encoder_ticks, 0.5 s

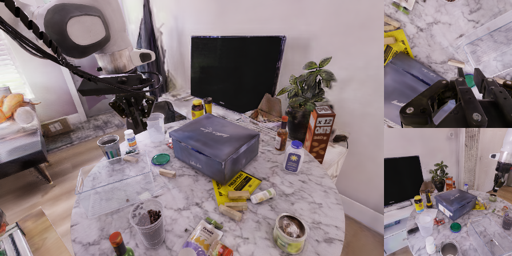R joints 13 -22 -9 -151 -4 139 -25, 434 29 326, 13 3 -99, -50 86 -5, 21. Camera 151 -423 575, 66 58 -47, 63 -77 -7
2191,1802,1941,325,2005,3628,1765,21

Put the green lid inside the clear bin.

2247,1973,1965,438,2045,3662,1735,22
